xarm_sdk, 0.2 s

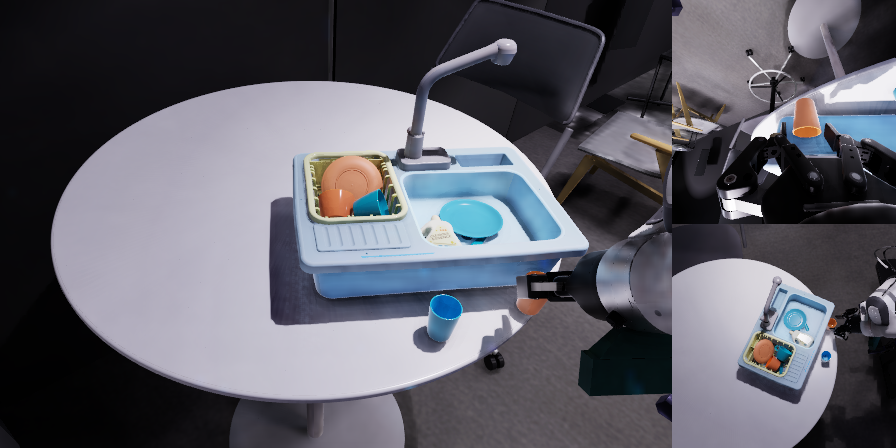R 466 -10 57, 53 -37 -76, 57 82 1, 56. Camera 328 465 502, 59 -48 -65, -61 -79 3
arm.set_servo_cartesian([466.2, -10.2, 57.0, 179.6, 40.4, 144.7])
arm.set_gripper_position(545)

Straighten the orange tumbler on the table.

arm.set_servo_cartesian([474.8, -13.1, 43.2, 180.0, 39.9, 145.1])
arm.set_gripper_position(547)
